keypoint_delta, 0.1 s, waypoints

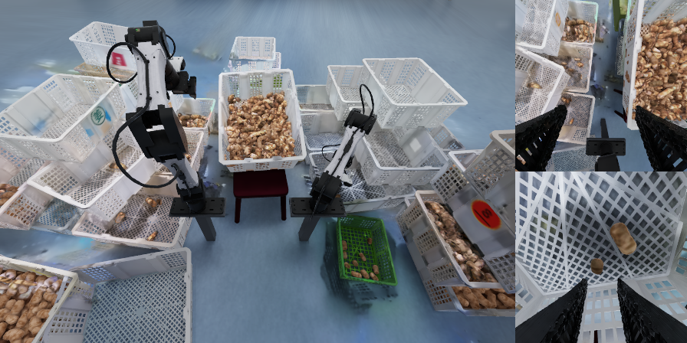R 409 970 668, -1 100 -2, -8 -2 -100, 42. L -270 419 680, 2 88 47, 100 -2 1, 94. Camera 1039, 1 78 62, 100 -1 0

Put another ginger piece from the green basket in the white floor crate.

R499415479507498502497502512 L500500500
